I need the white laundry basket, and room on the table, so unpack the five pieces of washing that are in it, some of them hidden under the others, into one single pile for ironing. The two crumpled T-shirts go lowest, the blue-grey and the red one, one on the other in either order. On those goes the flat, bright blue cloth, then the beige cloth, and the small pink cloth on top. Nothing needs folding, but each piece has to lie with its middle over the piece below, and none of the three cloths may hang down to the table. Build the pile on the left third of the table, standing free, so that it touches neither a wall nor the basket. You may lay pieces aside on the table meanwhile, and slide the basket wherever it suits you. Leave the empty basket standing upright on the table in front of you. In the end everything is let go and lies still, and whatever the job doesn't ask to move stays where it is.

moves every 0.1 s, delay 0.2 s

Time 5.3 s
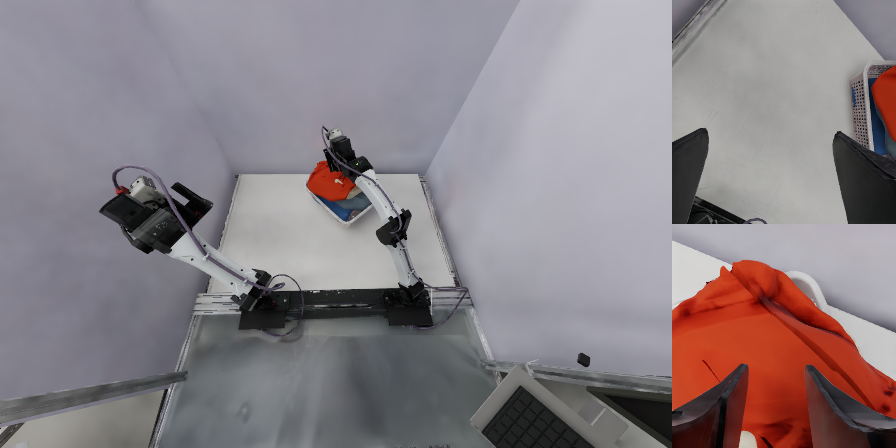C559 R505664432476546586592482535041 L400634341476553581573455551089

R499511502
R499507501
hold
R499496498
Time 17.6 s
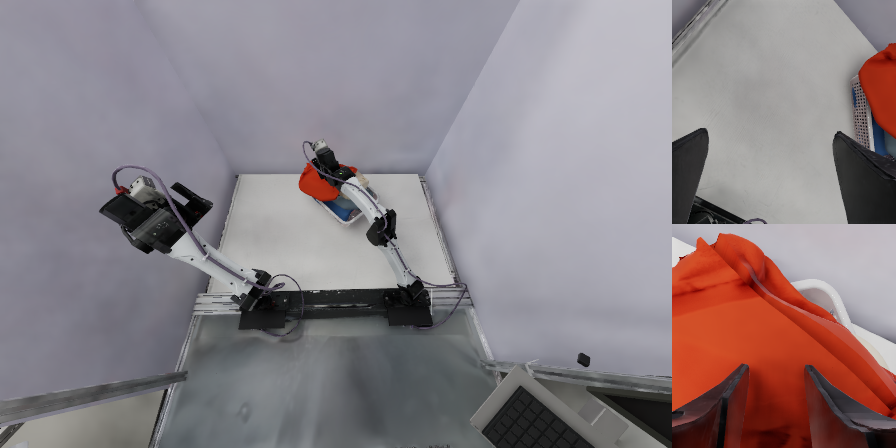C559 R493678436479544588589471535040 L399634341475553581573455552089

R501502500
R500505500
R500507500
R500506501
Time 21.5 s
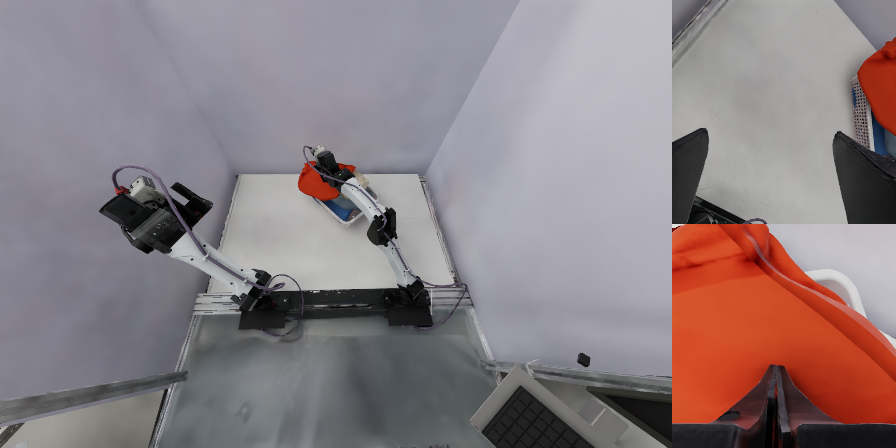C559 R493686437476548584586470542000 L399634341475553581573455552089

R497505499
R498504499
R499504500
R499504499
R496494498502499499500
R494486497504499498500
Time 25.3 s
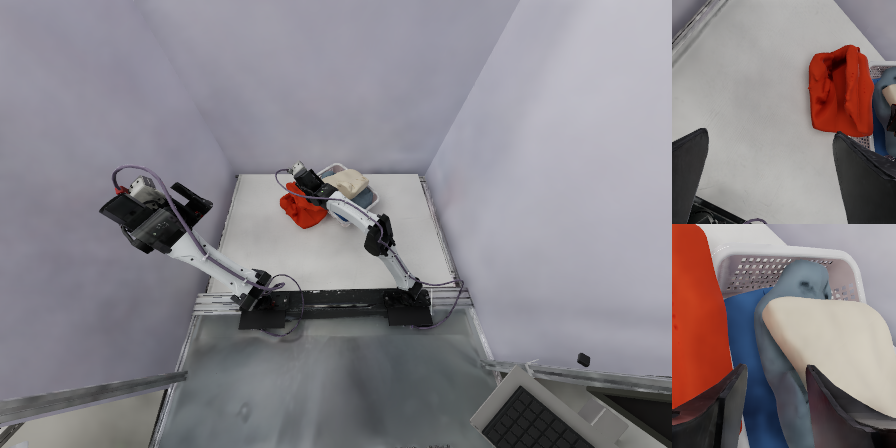C559 R482685415485547587574447542042 L399634341475553581573455552089

hold
R502493500499500502500 L504504505499502501500
R505486501498500504500 L509509510498503502500
R510470502497501508500 L517518519497507504494
R515454504496502513500 L522522524496508506494
R527443505495502519500 L526528532496510510490
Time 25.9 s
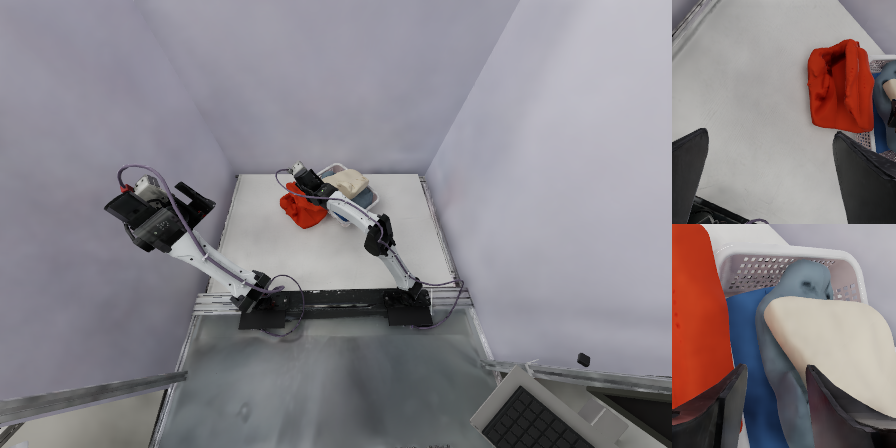C559 R482684415484548586573448543042 L402636343479555581575456549088

R537444504493502522500 L527531539496511512494
R555463503486502520500 L527537546496511514490
R567462502484502521500 L525537551497510515493
R572457499486501524500 L525537554498510515490
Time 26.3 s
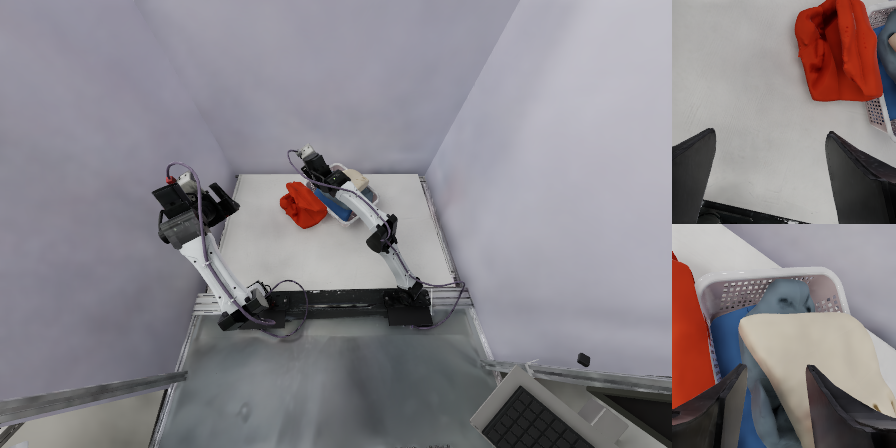C559 R489670419478548585581461543042 L416648353494560579586463535077

R572454496489501525500 L525536556499510515494
R558460491492499523500 L526537558499511515490
R541467491494498521500 L528538559498512514493
R521480492495497516500 L530538559499514514489
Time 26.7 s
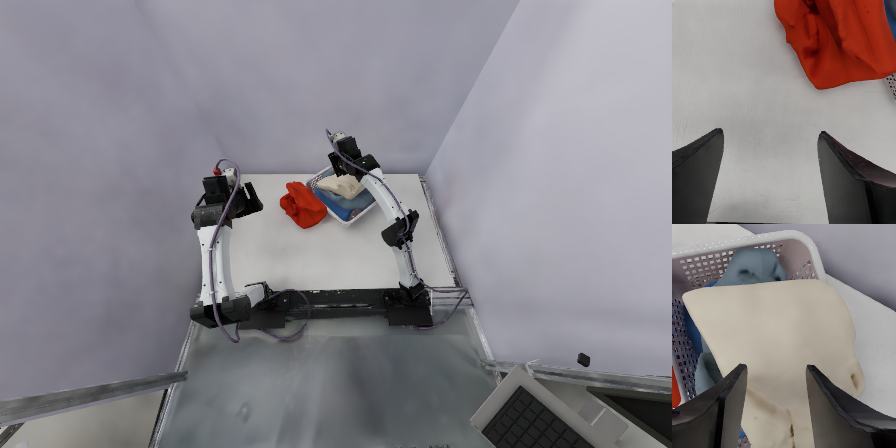C559 R514664425475556579589482542042 L429662367503567575596476518066

R507489493496496512500 L533538559499516514493
R499492491497497509500 L532537554499517514491
R497490490498498507500 L531534551499517514495
R497487491500499506500 L524523544501514512494
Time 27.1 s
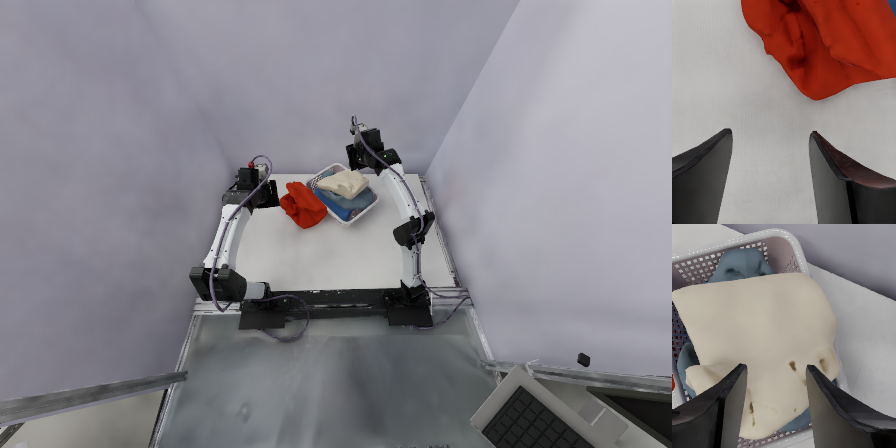C559 R524660426468556576591494542042 L442677384509573568599487502054

R500484492501500505500 L520511540504512510500
R501484492501500504500 L512499531506509507500
R501484492501500504500 L508494524506506506500
R502485493501500504500 L503491517506504504500
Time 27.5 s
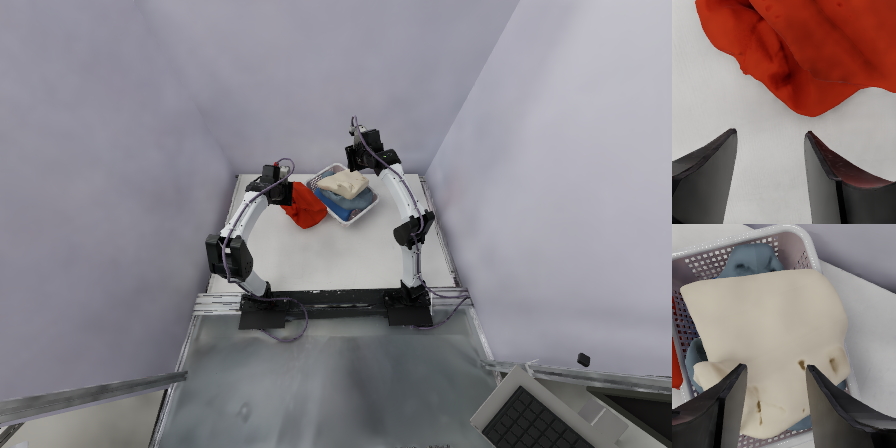C559 R523661425465557574590497544042 L451691395512579561599495487048

R502486494502500503500 L500489512505502503500
R502489496 L499489509505501503500
R501497499 L498489509505501502500
R500505502 L498490508504500502500
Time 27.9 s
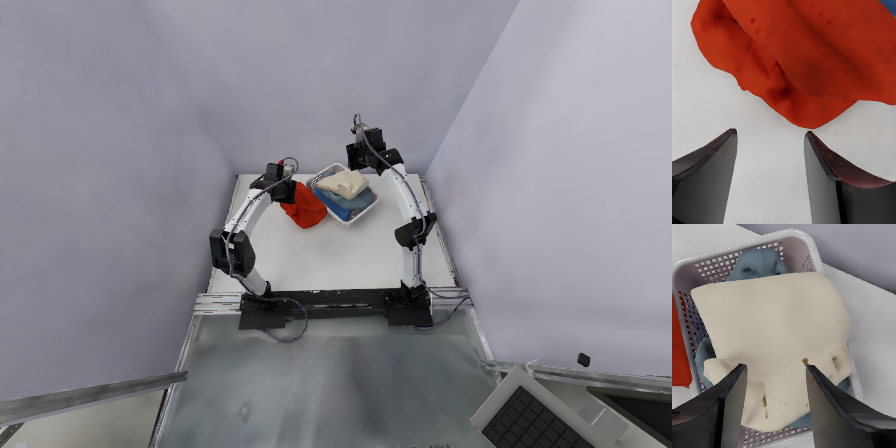C559 R523657423463555575590500544042 L452691398513578561598497483048

R499509503 L498490508504500502500
R499509503 L498491507504500502500
R499506503 L499495505
R499504504 L499499502
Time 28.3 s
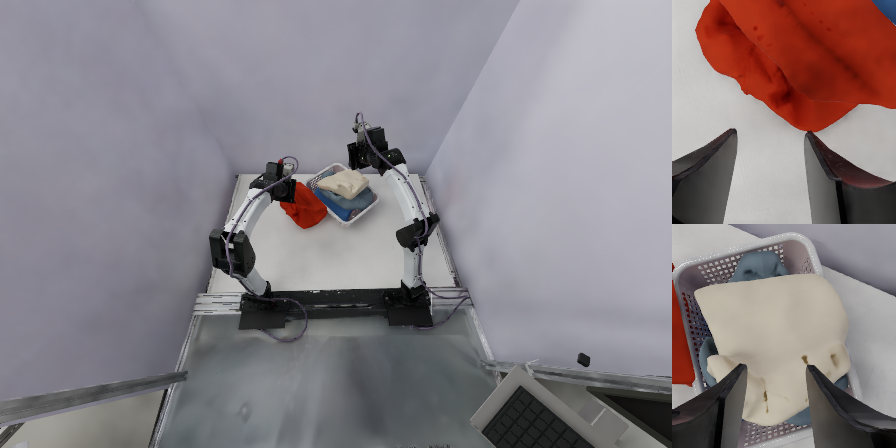C559 R524655422463555575590500544042 L452690399512577563598499482048

R499503503
R499503503
R499503503
R499503503
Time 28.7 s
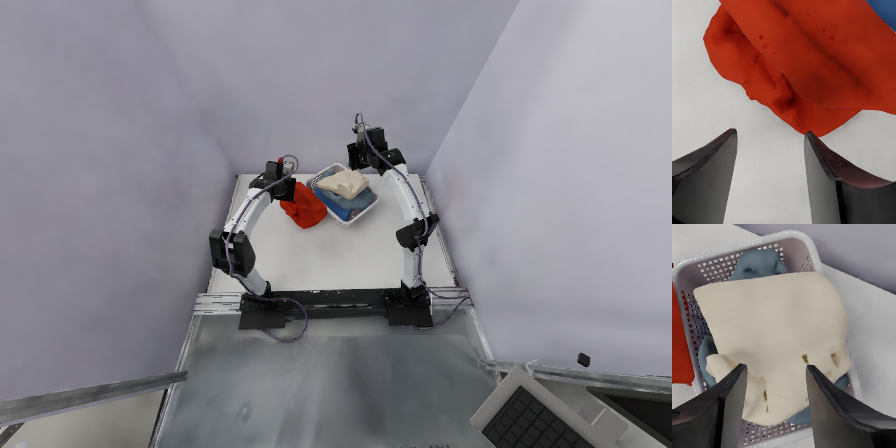C559 R524656422463555575590500544042 L452689400511575565598500482048

R499503503
R499504502
R499504502
R500502502
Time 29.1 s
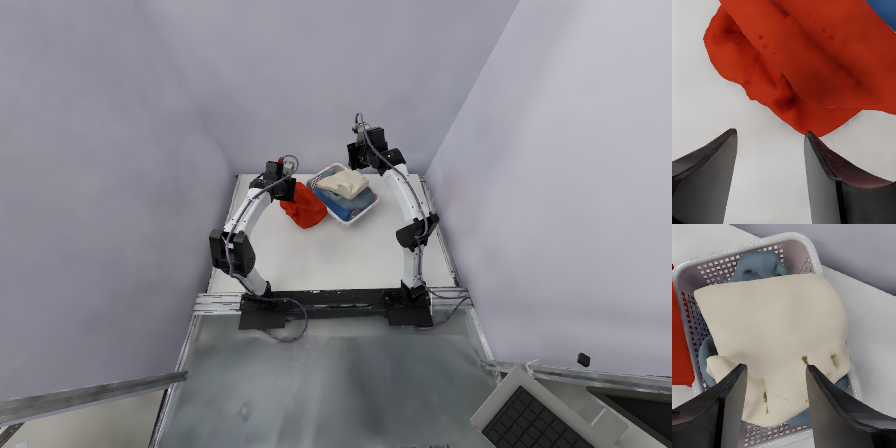C559 R524656423463555575590500544042 L452689400511575565598501482048

hold
hold
hold
hold
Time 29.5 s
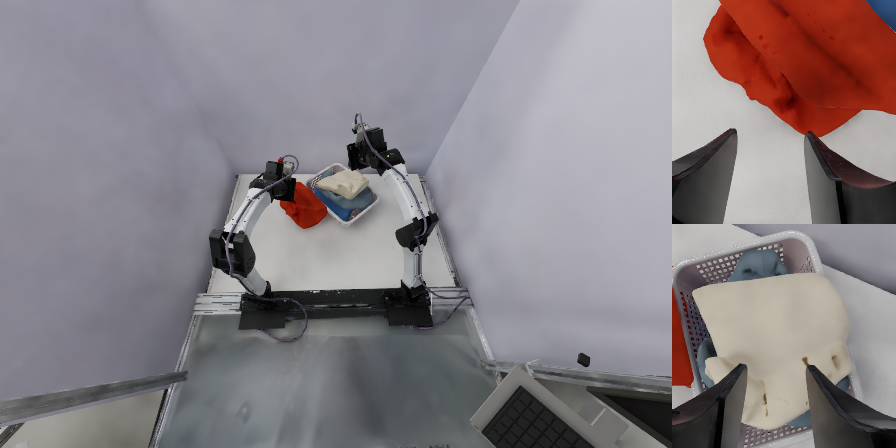C559 R523657423463555575590500544042 L452689400511575565598501482048

R500498499
R500498499
R500498499 L501508499501499499500
R500498499 L501515499503498499500
R500498499 L501531498505496499500
R500498499 L500541495507493499500
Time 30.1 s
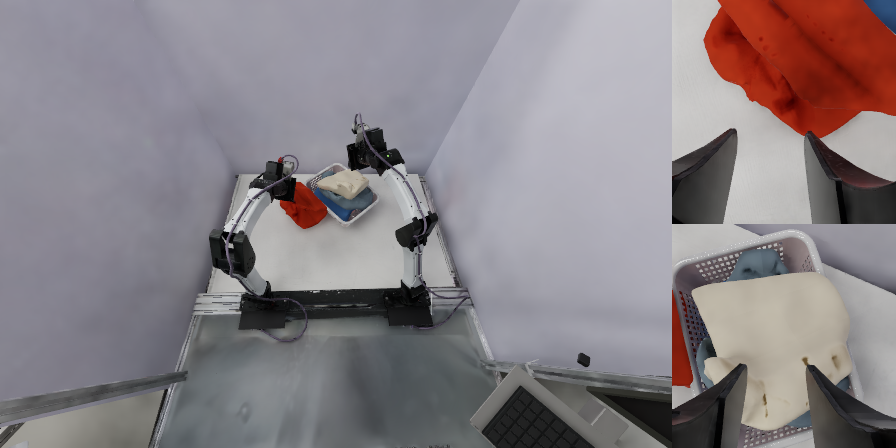C559 R523657423463555575590500544042 L452689400511575565598501482048

R500498499 L500545497512491498495
R500498499 L500541503518489496495
R500498499 L501532513519490496500
L502524521518491496500
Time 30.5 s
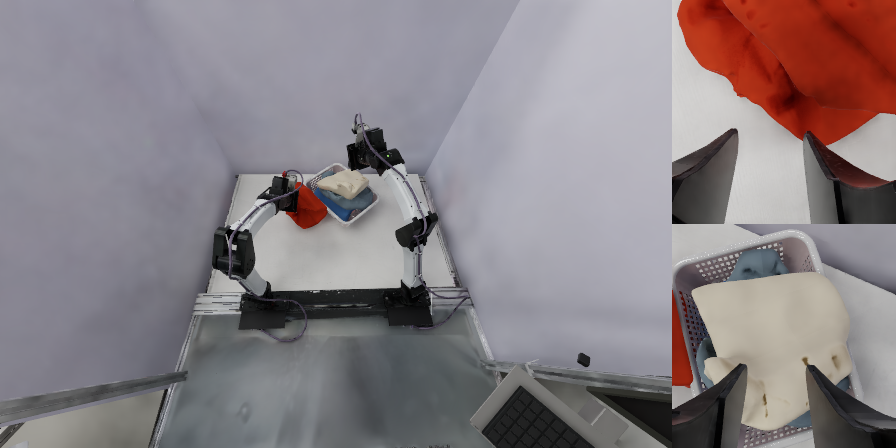C559 R523657423463555575590500544042 L453705397509576565599502484046

R500498499 L503515529515493496500
R500498499 L503521528510495497500
L501527516505496498500
L499526507503497498500
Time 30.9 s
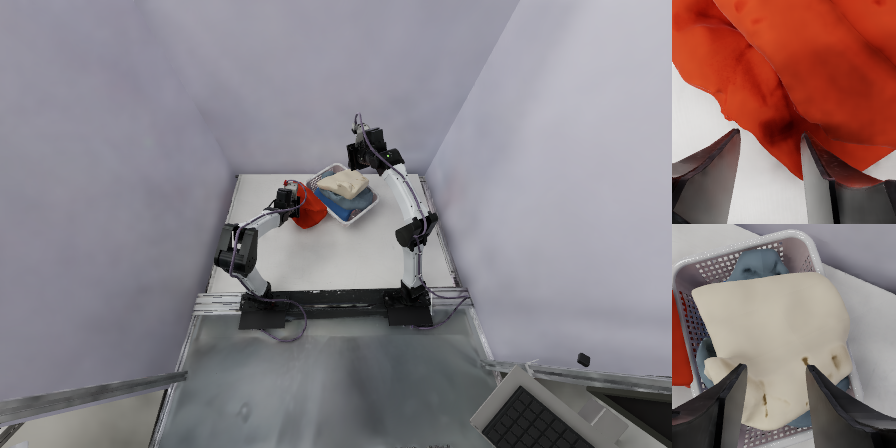C559 R523657423463555575590500544042 L453716400505566575600502491043

L498522500502497498500
L498522497501497498500
L497523494
L496524491497498500500
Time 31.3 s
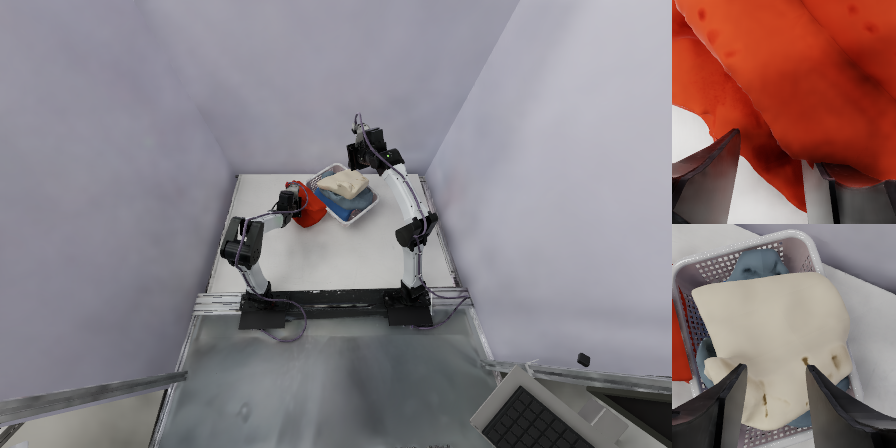C559 R523657423463555575590500544042 L454722406505562579600501492043

L496523488495498500500
L495523487494498501500
L495523486493498501500
L495523486493498501500
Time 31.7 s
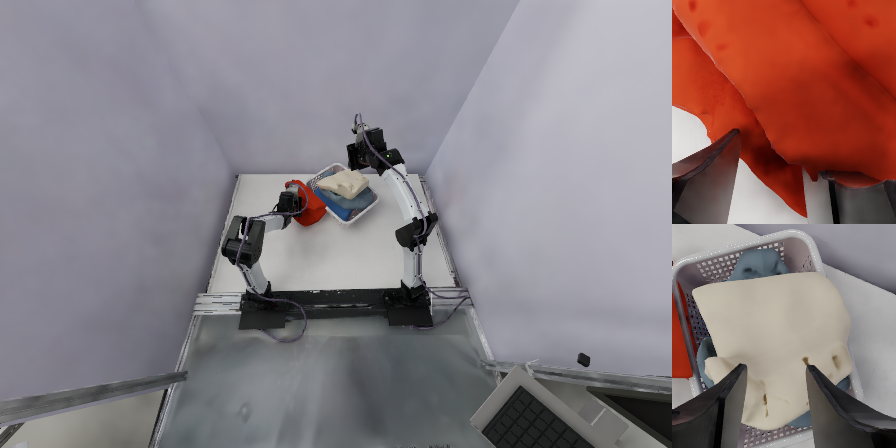C559 R523657423463555575590500544042 L455723407506559581600500493043

L495523486493498501500
L495522486493499501500
L495522486493499501500
L496521486493499502500
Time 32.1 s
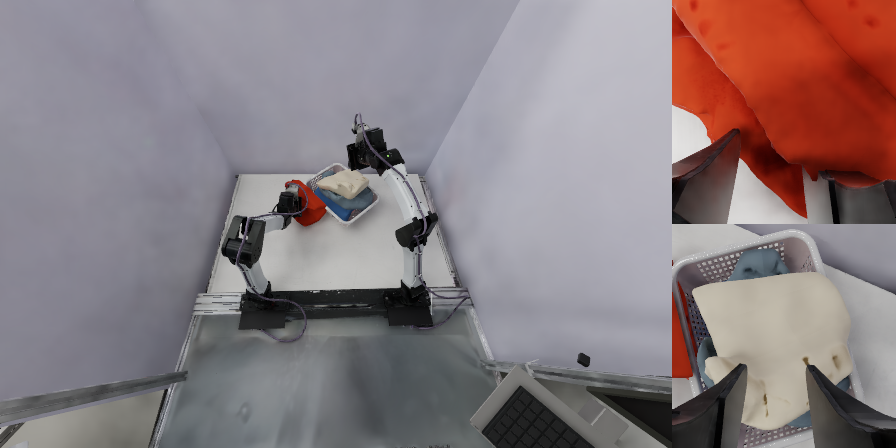C559 R523657423463555575590500544042 L455723408506558581600500493043

L496520486492499502500
L496518487492500502500
L496516488493500503500
L496516488493500503500
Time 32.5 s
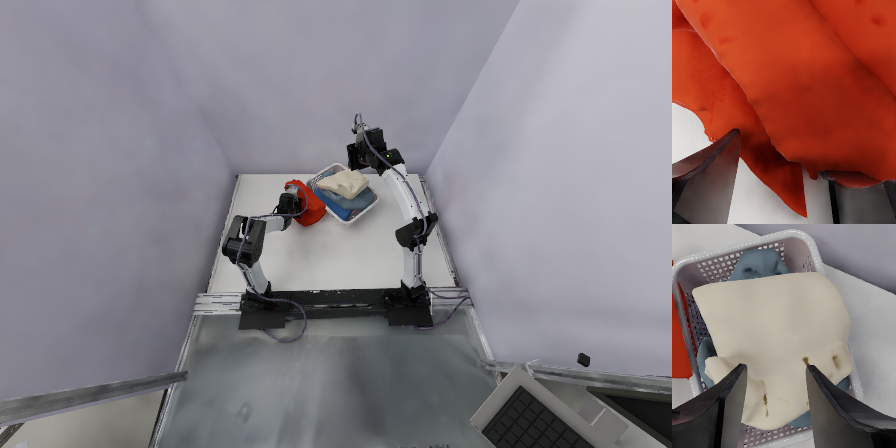C559 R523657423463555575590500544042 L455724407505557582600499494043

L496515488493500503500
L496512490494500502500
L497509493495500502500
L500500497
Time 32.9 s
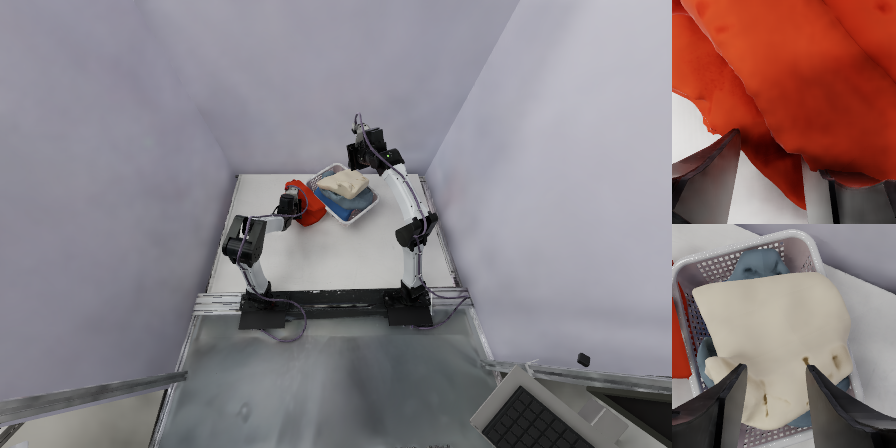C559 R523657423463555575590500544042 L454727405504560580600499495043

L500500497
L500499498
hold
hold
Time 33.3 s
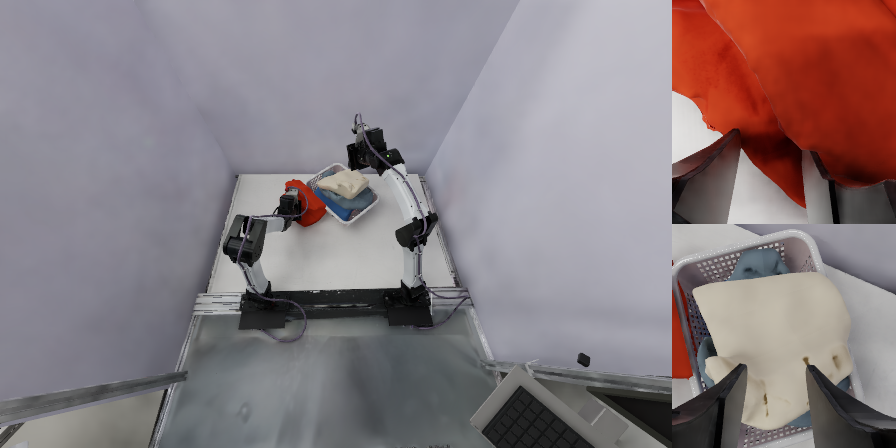C559 R523657423463555575590500544042 L454728405504562579600500495043

hold
hold
hold
hold
hold
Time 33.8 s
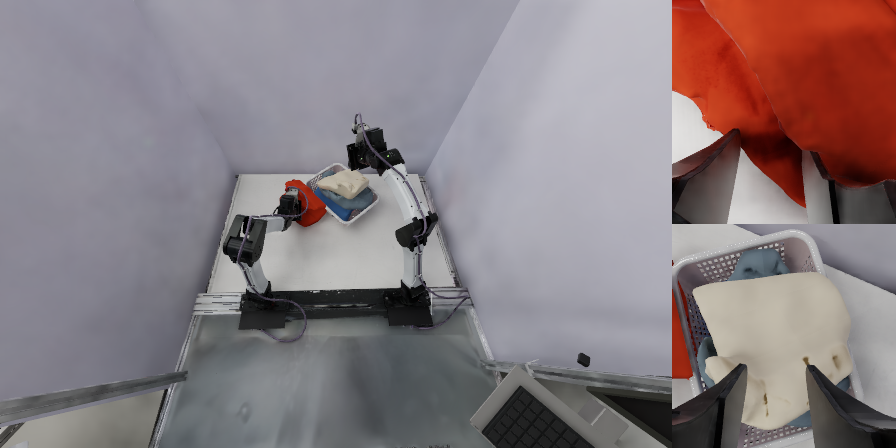C559 R523657423463555575590500544042 L454728404504562578600500495043

hold
hold
L500499501
L500499502
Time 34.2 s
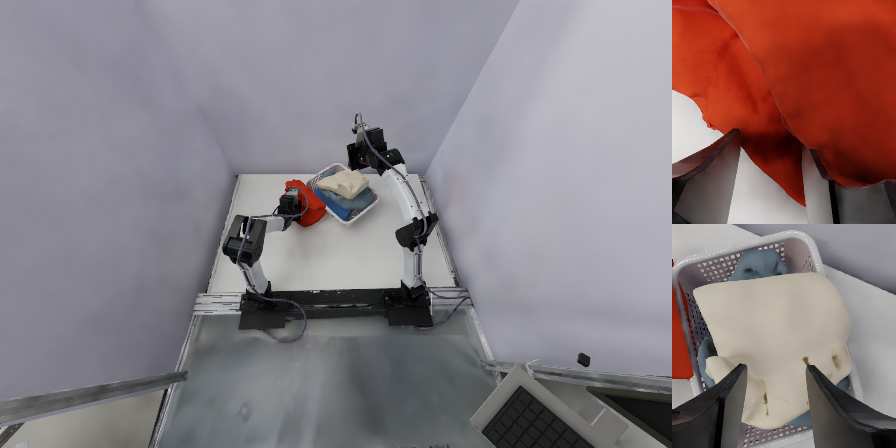C559 R524657423463555575590500544042 L454728404504563578600500495043

L500499502
hold
L500498502
L500498501
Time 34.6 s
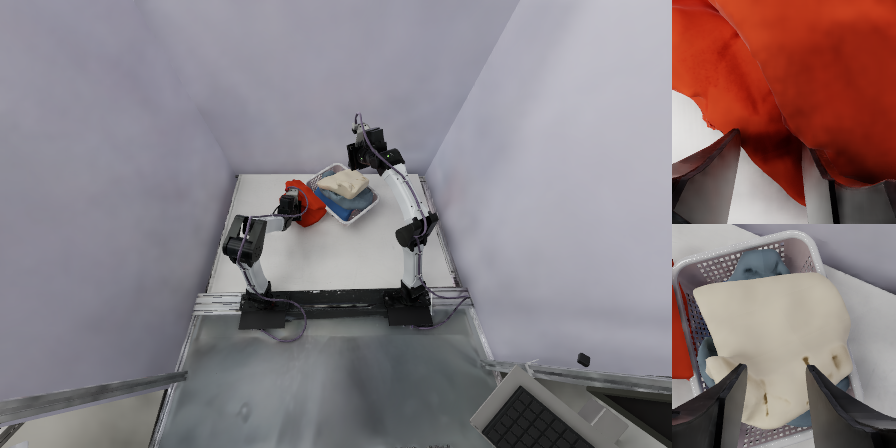C559 R524657423463555575590500544042 L454728404504563578600500495043

L500499501
L501503503
L501508504
L501512504
L501514505
L501514504500500500492
L501514504500500500492
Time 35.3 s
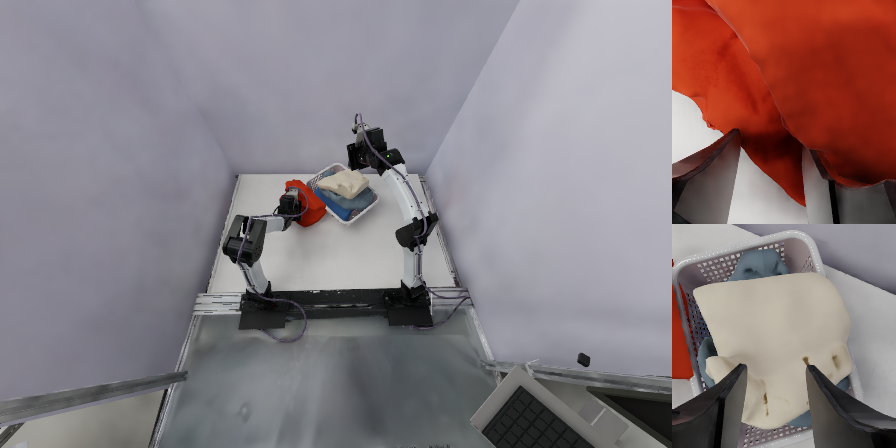C559 R524657423463555575590500544042 L454728404504563578600501495043

L500515503499500500476
L500515501499500500480
L500516500498500500468
L504516499498501498480
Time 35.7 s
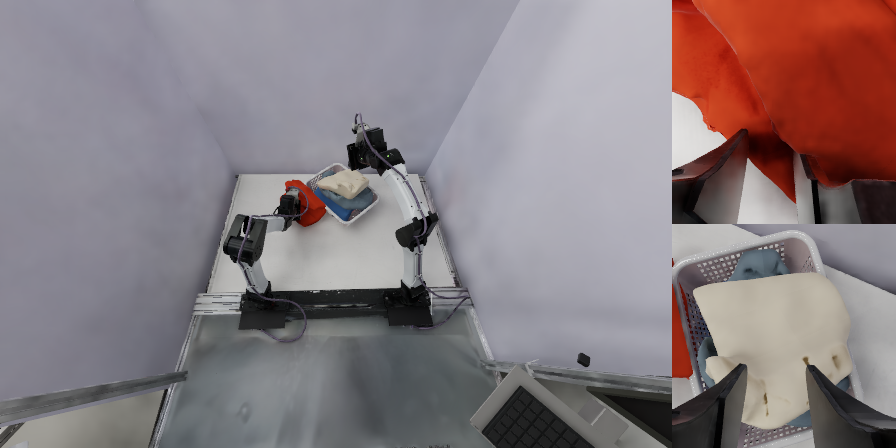C559 R524657423463555575590500544042 L453728405503561579600502495026

L504516498497500498486
L502516497497500498490
L501516497497500498490
L500516497497499498490
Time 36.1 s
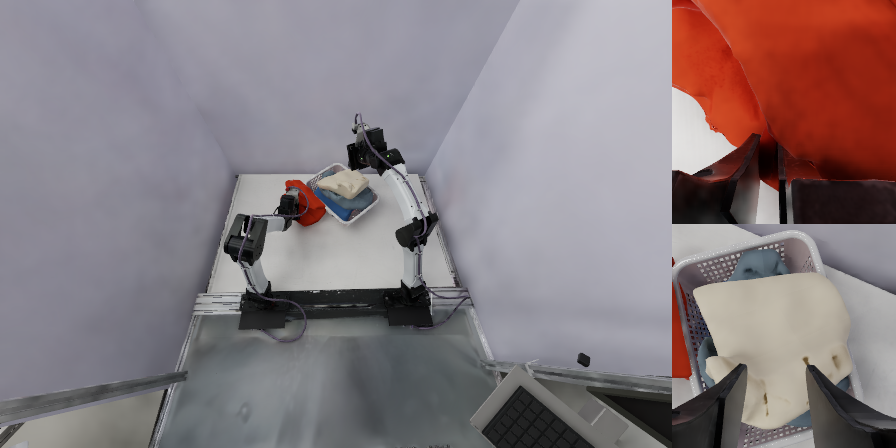C559 R524657423463555575590500544042 L453728406503560580600502494011

L502516497497500498490
L503516497497500498490
L502516497497500498490
L502516497497500498490
L502516497497500498490
L503516496497500498490
L502516496497500499490
L502516496497500499490
L502516496497500499490
L499509496496500499490
L497501495496499499490
L494495493495499499490
L492488491495500499490
L485485484495499498490
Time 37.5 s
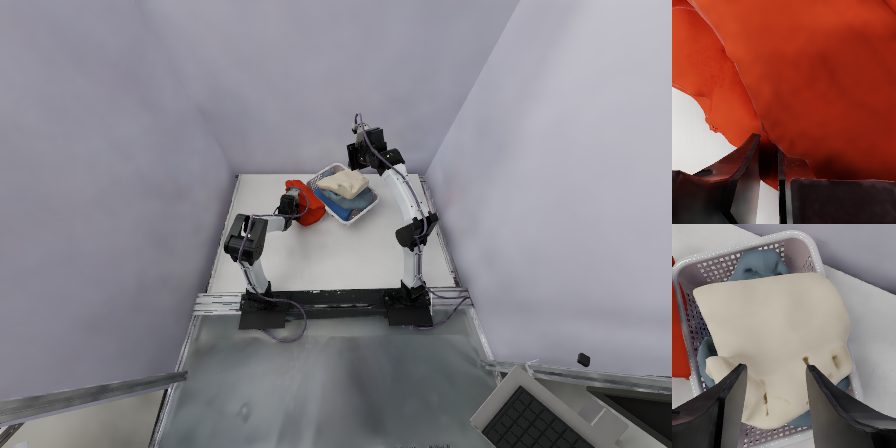C559 R524657423463555575590500544042 L453728406503561579600502494011

L478484480495498498490
L473483477497497499490
L472482476499497499490
L474482477500498498490
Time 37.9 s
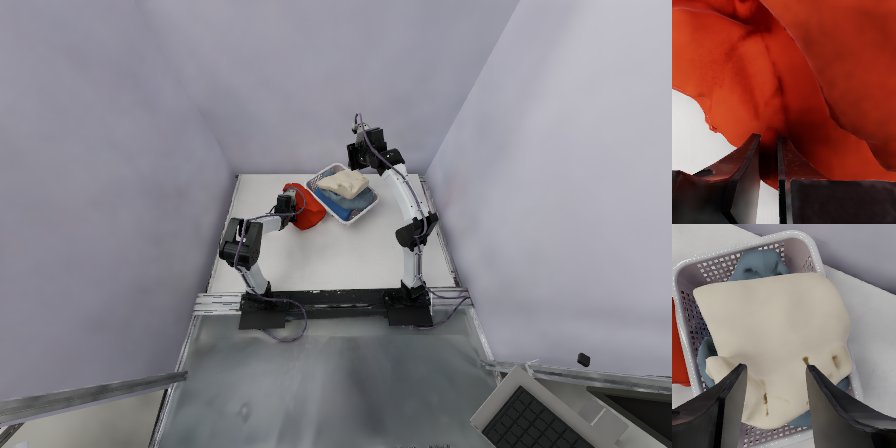C559 R524657423463555575590500544042 L449727399503569573600502494011

L476483477501498498490
L475483474501497498490
L475481470502496498490
L475481464502495498490
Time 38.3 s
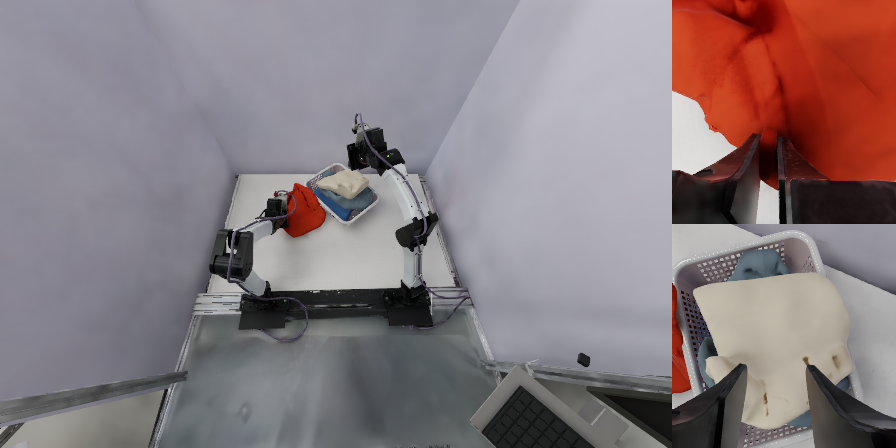C559 R524657423463555575590500544042 L441726387501574567600502497011

L475482461502494498490
L476484459502494499490
L476484460502493499490
L478487464503494499490
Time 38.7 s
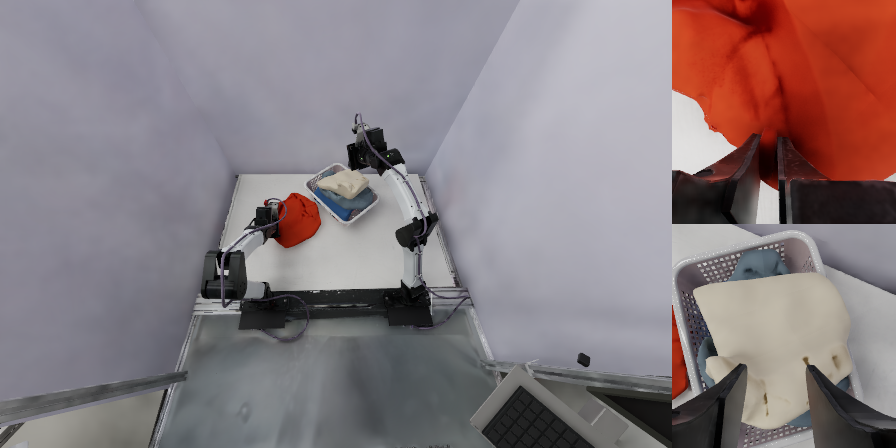C559 R524657423463555575590500544042 L433725371497579561600502502011

L479490468504494498490
L483494477506496498490
L486497484507498499490
L488501488508499500490
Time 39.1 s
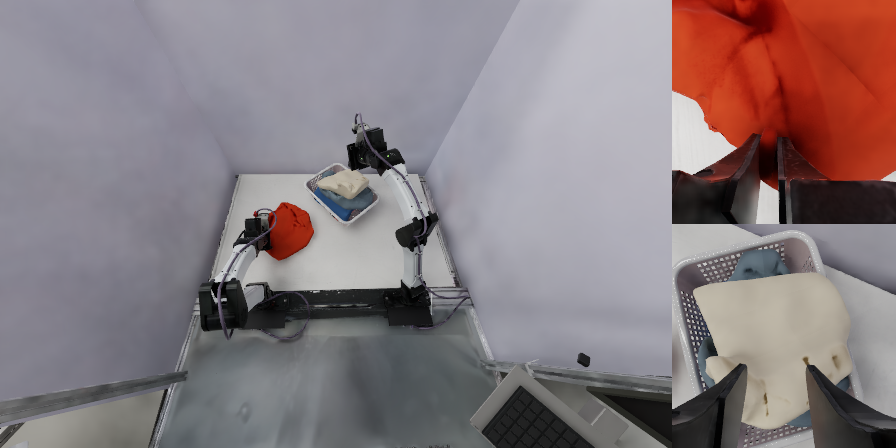C559 R524657423463555575590500544042 L426724355493582557600502509011

L488505488507499500490
L489506490506499500490
L490506492505499500490
L493505497503500500490
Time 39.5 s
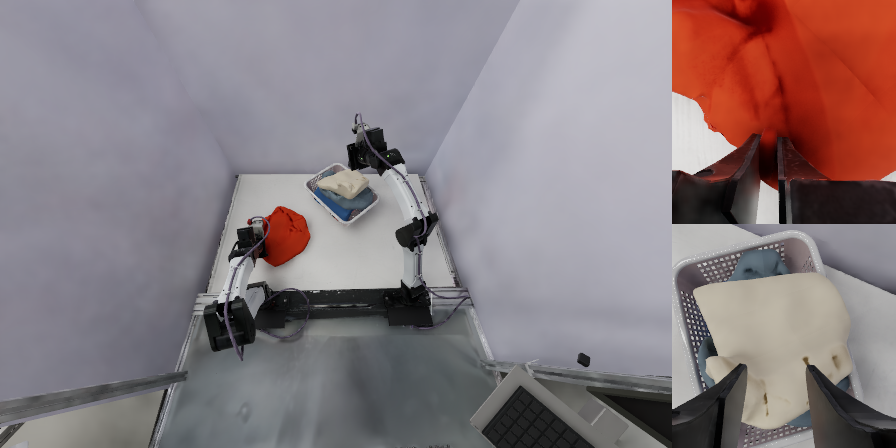C559 R524657423463555575590500544042 L422725348493580560599500511011

L495502500
L496501502
L496501502
L496501502
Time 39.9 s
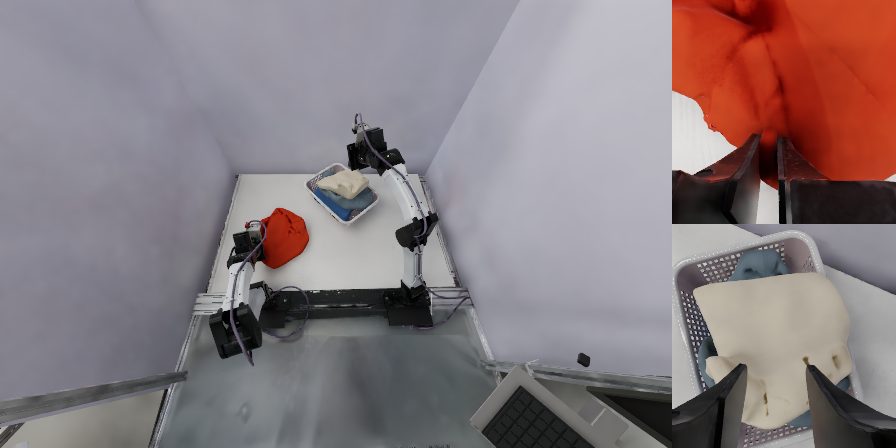C559 R524657423463555575590500544042 L421726346494578562600500510011

L496501502502498501490
L496501503502498501490
L497500503
L497500503
